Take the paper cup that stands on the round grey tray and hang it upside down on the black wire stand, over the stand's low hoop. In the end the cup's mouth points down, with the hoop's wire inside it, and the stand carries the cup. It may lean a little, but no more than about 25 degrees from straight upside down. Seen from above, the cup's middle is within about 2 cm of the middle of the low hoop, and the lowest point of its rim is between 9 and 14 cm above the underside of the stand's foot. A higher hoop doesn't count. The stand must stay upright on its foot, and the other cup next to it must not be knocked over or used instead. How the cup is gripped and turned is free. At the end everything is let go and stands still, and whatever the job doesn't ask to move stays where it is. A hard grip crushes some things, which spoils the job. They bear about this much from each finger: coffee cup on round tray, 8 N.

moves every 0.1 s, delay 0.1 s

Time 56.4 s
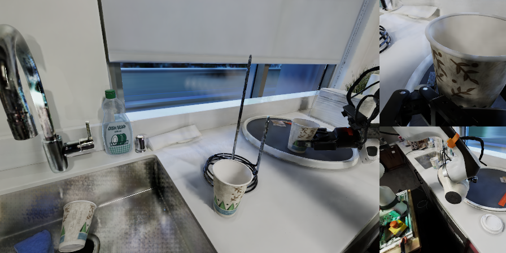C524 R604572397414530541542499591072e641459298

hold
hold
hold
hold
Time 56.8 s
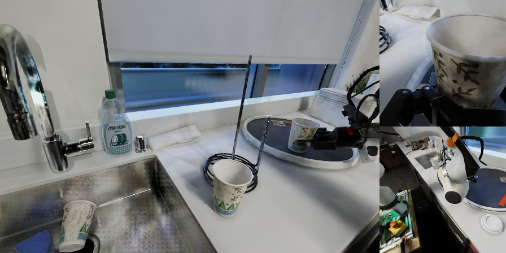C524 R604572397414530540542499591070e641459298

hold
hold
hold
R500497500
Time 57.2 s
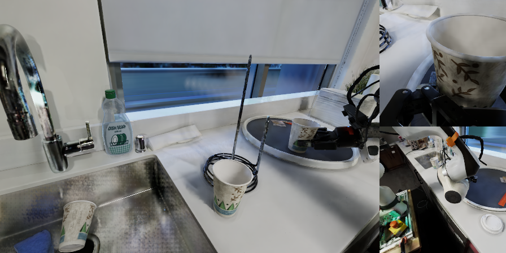C524 R604572397414531540542499591070e641459297

R500493500
R500486500
R500481500
R500480500
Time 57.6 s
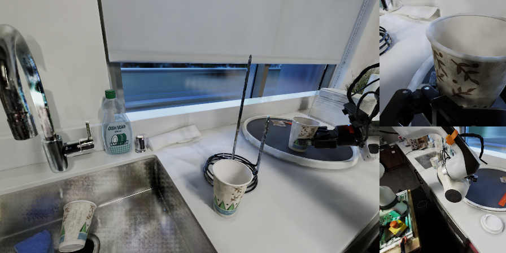C524 R604570397414531540542500591070e641458296

R500481499
R500488499
R500494498
R500499498
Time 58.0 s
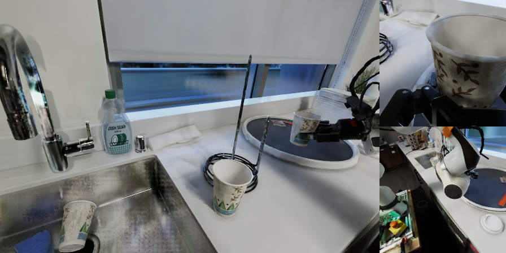C524 R604565397414531540542500591070e642456293

hold
hold
hold
hold
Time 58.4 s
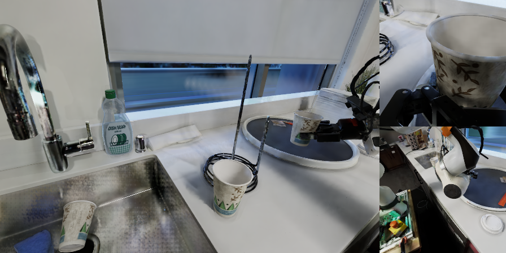C524 R604565397414531540542500591070e642455292

hold
R500491501501500500500
R500482500502500500500
R498467498511496498500
R496456496519492495500
R491448491531488492500
R487445487539485490500
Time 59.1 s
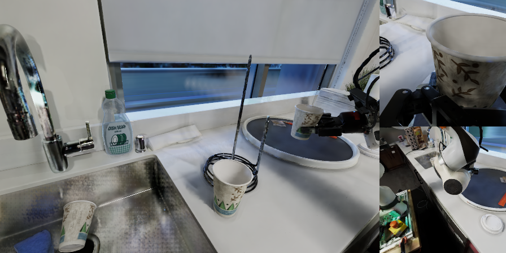C524 R603556398413530540538489592070e642453288

R483447482544484490500
R482451480546483490500
R480456478548484491500
R480459478548484491500
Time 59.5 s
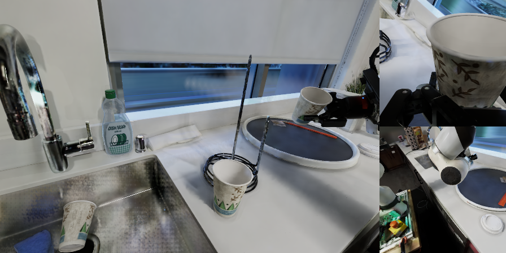C524 R598541394410523537521449584070e642449279

R478463478549486492500
R477464479550487492500
R476466479550488493500
R475466480551490494500
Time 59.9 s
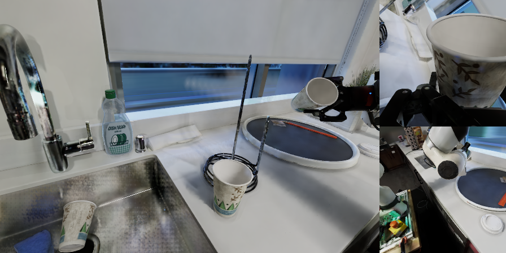C524 R592531389407516532504415553070e642447273

R475467481551491495500
R474468480552492496500
R474469480552493496500
R473470480552495497500
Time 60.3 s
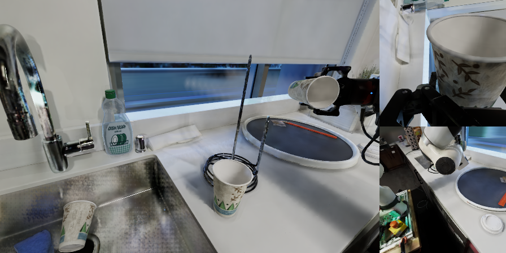C524 R584523383404508527493400507070e642445268

R472472479552496497500
R471473478553497498500
R471475477553498499500
R470477477553499500500
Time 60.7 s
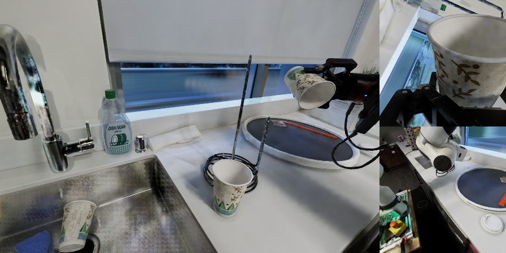C524 R575516376403500523490410458070e641445264

R469480476553500500500
R467481475553501501500
R464484473554502501500
R462487472554504502500
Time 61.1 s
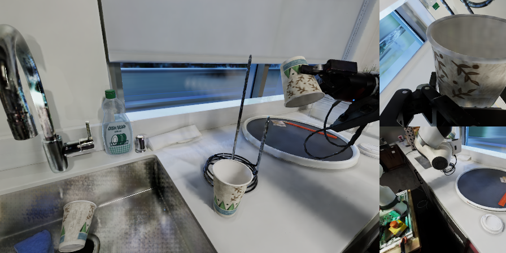C524 R565512369402491518490441420070e641444262

R463492472549505503500
R464496473545505503500
R469499477535505503500
R473501481527505504500
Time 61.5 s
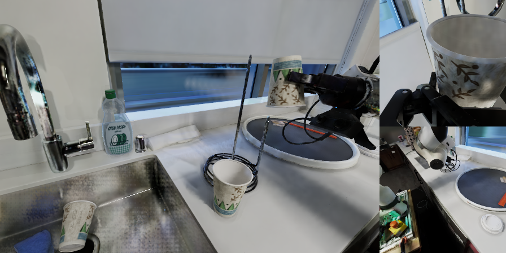C524 R553512359402484513490482402070e639444261

R481501488518504504500
R487501493512503504500
R493499500508503503500
R497497504506503503500
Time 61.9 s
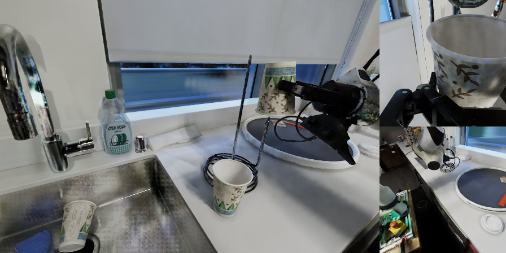C524 R546513353402481512489496401070e638444261

R499496506505503503500
R500496507505503503500
R500496506505503503500
R499496506505503503500
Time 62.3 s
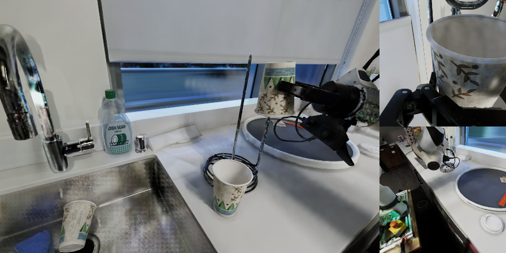C524 R546513353403481512488497401070e638444261

R499497505504502503500
R499498503503501502500
R500500503
R500500503
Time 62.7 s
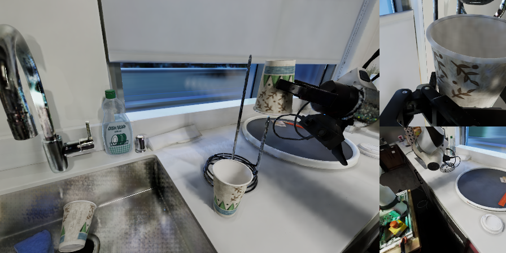C524 R546513354403478514486500401070e637444262

R500499502
R501499502
R501498502
R500499502
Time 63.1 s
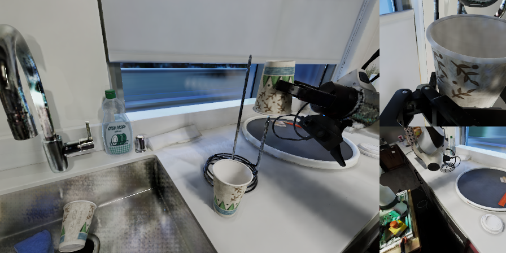C524 R546513354403478514486501401070e637444262

hold
hold
hold
hold
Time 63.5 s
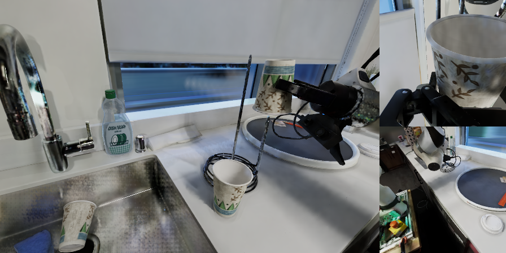C524 R546513354403478514486501401070e637445263

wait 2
R501506500
R501511501
R501523500499499498500
R501533499500499497500
R501543498500499496500
R502546498501499496500
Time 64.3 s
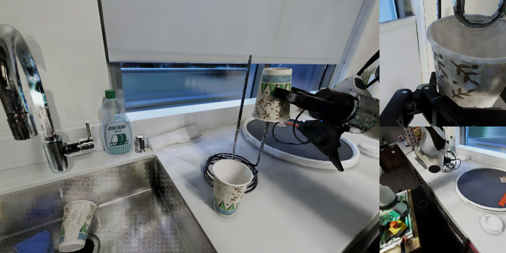C524 R546519355403480514485499401070e636445266

R502536498501499497500
R502531499
R503526499501499498500
R503524499502499498500
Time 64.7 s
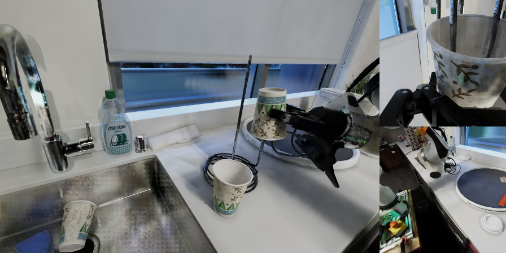C524 R547530355403483515485499401070e634447274

R503518498
R503516498502499498500
R503514498
R503512498
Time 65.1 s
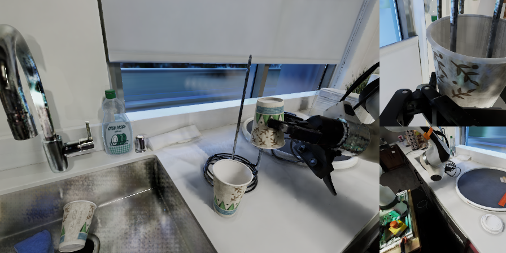C524 R547536355402484515485499401070e633449278

R503511498
R503509498
R503509498501499498500
R503509498
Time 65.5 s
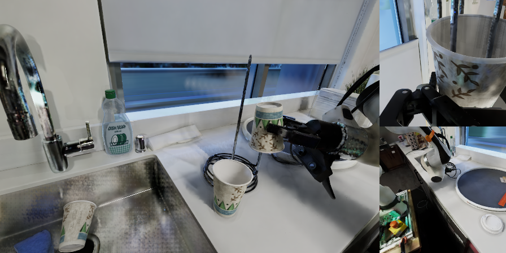C524 R547539355402485515485499401070e633450280

R503507498
R503507498
R503506498
R503505498
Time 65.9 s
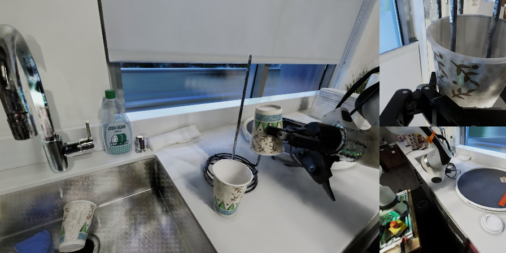C524 R547540355402486515485499401070e633450281

R503503498
R503502498
R503502498
R503502498
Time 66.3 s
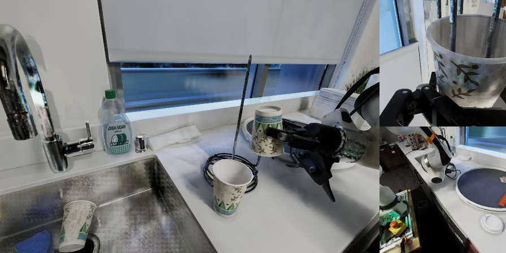C524 R548541354402486514486499401070e633450282

R501501498
hold
R499500498
R499500498
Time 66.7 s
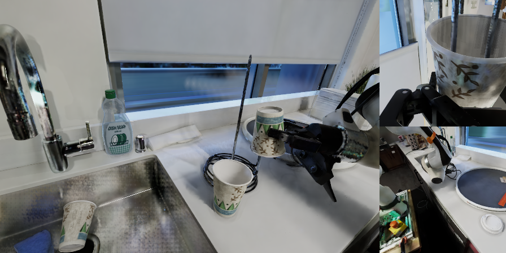C524 R548541354402487514486500401070e633450282

R499500498
hold
hold
hold
hold
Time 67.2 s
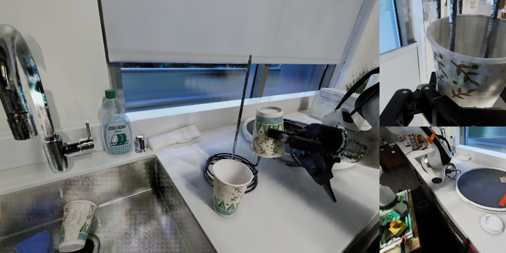C524 R548541354402487514486500401070e633450282

hold
R500500500500500500515
R500500500500500500515
R500500500500500500513
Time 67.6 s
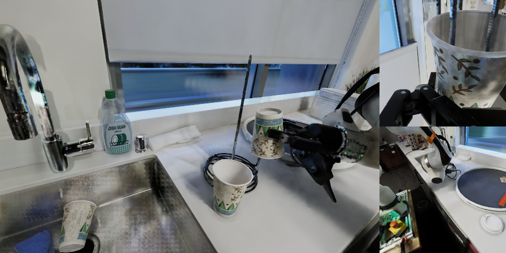C524 R548541354402487514486500401077e633450282

hold
hold
hold
hold
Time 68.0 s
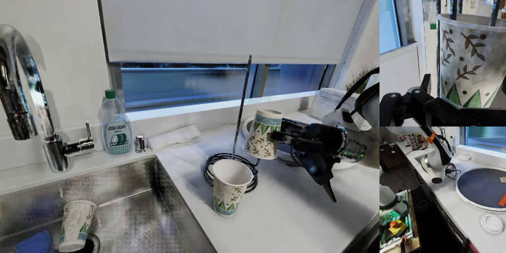C524 R548541354402487514486500401085e633450282

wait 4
R505499499
R509498499
R518496497500500497500
R526493496499500494500
R537488494499500490500
R542484493498501487500
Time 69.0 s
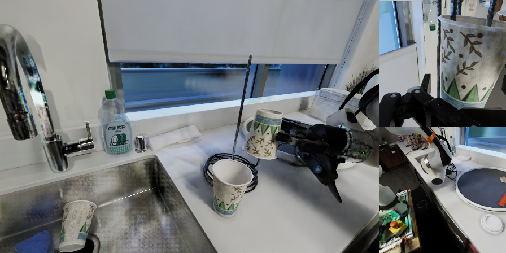C524 R552542354401489512487502401085e634450280

R537484494497502488500
R533483494496502488500
R528486493496502489500
R525489493496502490500
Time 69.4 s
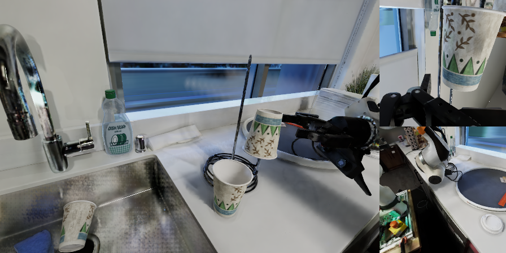C524 R562539353401499512488503401085e638446271

R522491494496502491500
R520492495496502492500
R517493496496502493500
R516494498497502494500
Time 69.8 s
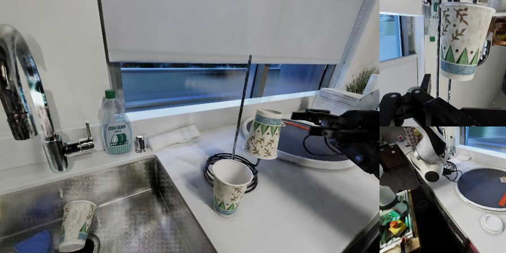C524 R567537352401506512488503401085e641445263

R515494498497502495500
R515495498497502495500
R514495499497503495500
R512496499497503496500
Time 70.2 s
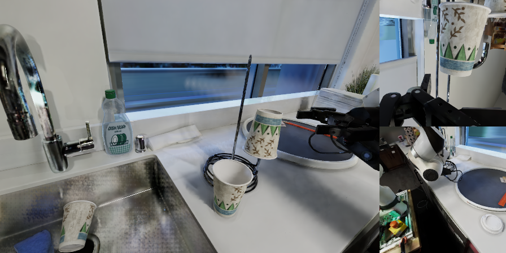C524 R570536351401509512489503401085e642444260

R509496499497503496500
R507497499497502497500
R506497500497502497500
R506497500497502497500
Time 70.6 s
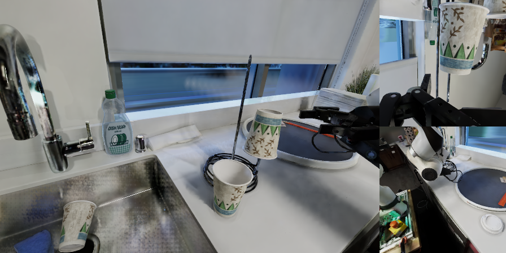C524 R571536351401510512488503401085e642444258

R506497501497502498500
R505497500498502498500
R503498499
hold
